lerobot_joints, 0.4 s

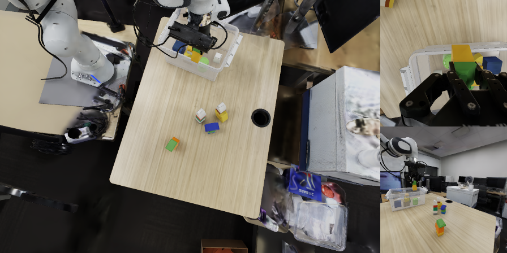R joints 17 -9 -17 -128 -2 121 -67, 508 2 222, 1 0 -100, -93 36 -1, 32. Camera 531 -458 876, -3 22 -98, 99 12 0
{"j1.pos": 17.2, "j2.pos": -8.5, "j3.pos": -16.5, "j4.pos": -127.6, "j5.pos": -1.9, "j6.pos": 121.4, "j7.pos": -66.5, "grip.pos": 37}

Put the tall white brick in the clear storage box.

{"j1.pos": 19.5, "j2.pos": -0.2, "j3.pos": -14.2, "j4.pos": -124.3, "j5.pos": 0.5, "j6.pos": 125.0, "j7.pos": -66.5, "grip.pos": 0}
